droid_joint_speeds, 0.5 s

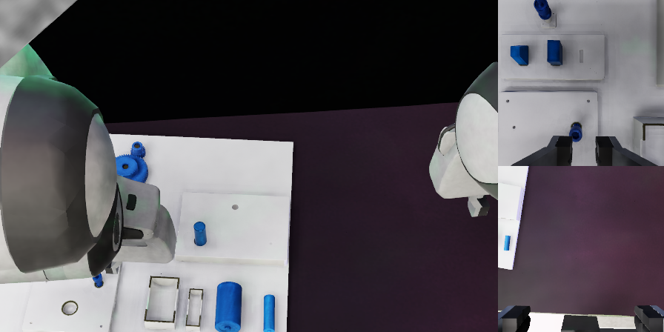R joints 0 -37 -1 -159 -1 119 45, 325 -255 303, -4 0 -100, -1 -100 0, 78. L joints -10 19 2 -144 -4 163 52, 457 193 63, 0 -1 -100, -19 -98 1, 18. Camera -113 78 968, 61 -8 -79, -13 -99 0

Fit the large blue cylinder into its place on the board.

[0.00, 0.00, 0.00, 0.00, 0.00, 0.00, 0.00, 0.00, -0.47, -0.08, -0.03, -0.08, 0.09, -0.01, -0.63, 0.44]
